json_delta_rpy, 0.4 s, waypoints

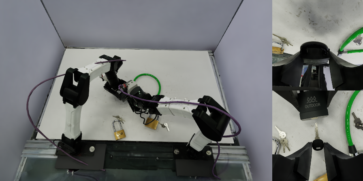R 249 13 83, 56 47 -69, 65 -76 0, 24. L 311 82 67, -18 -19 -96, 76 -65 -1, 54. Camera -188 -23 925, 53 2 -85, 3 -100 -1

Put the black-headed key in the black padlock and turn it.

{"right": {"position": {"x": -0.5, "y": 0.1, "z": -1.1}, "rotation": {"roll": -0.2, "pitch": 0.1, "yaw": 0.0}, "grip": 0.20}, "left": {"position": {"x": -18.6, "y": -23.7, "z": -0.1}, "rotation": {"roll": 0.0, "pitch": 0.0, "yaw": -4.3}, "grip": 0.49}}
